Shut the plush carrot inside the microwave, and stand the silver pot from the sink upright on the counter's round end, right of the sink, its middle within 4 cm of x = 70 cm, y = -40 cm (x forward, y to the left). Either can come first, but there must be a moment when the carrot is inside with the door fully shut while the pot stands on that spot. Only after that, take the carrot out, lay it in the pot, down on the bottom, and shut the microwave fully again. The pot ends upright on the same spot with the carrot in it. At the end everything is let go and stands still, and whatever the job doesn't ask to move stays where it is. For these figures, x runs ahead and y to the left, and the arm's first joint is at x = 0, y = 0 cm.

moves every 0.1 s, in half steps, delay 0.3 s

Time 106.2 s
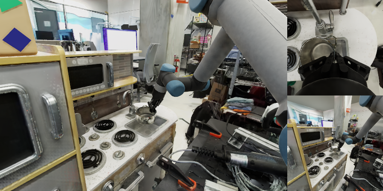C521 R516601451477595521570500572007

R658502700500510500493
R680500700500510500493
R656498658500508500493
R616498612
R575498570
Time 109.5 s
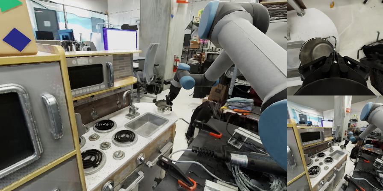C521 R549605491479595523574500567007

R499506498
R499506498
R499506498
R499506498
R499506498
R498506496
R498506496
R498506496
R498506496
R498506496
R498504496500500500536
R498504496500500500536
R498504496500500500536
R498506496500500500536
R498504496500500500527
R499502498500500500512
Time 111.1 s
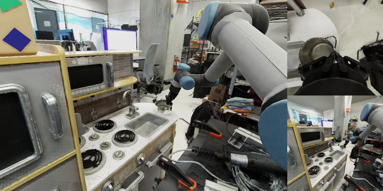C521 R549606492479595523574500567015

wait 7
R504488498
R505480496
R506470493
R508460494
R510454493
R510452493
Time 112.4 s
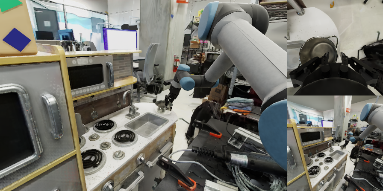C521 R549606491479595523574500567043

R512450493
R512448493
R513448495
R511448495
R509458496
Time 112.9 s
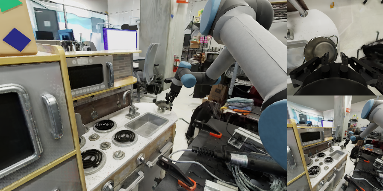C521 R550602489479595523574500567043

R506468500
R504476500
R503482503
R503484503
R503486503
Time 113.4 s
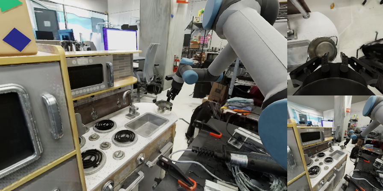C521 R551596488479595523574500567043

R503488503
R503492501
R501496502
hold
hold
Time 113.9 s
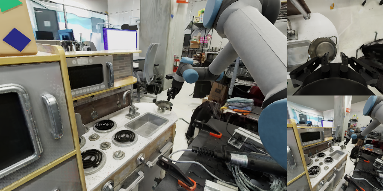C521 R552595488479595523574500567043

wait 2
R475486491
R410440466508498503500
R319376420516494506500
R329382424516494506500
R257326366523490512500
R307364388517492510500
